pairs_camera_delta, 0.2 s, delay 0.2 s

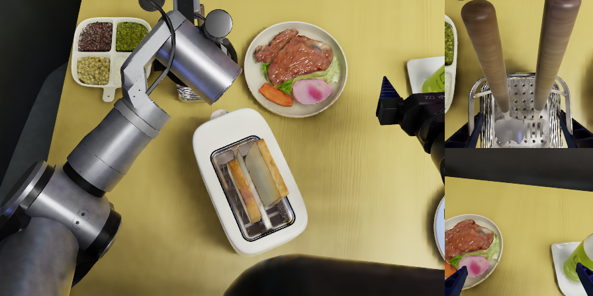R 298 -104 699, -4 -67 74, 100 -6 -1, 103. L -53 -168 886, -4 -22 98, 100 -7 3, 74. Camera 900, 0 -25 -97

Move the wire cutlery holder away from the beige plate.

L: position x=+0 y=-17 z=-46 rotation rx=+0.8 ry=+0.1 rz=-0.1 grip=-14
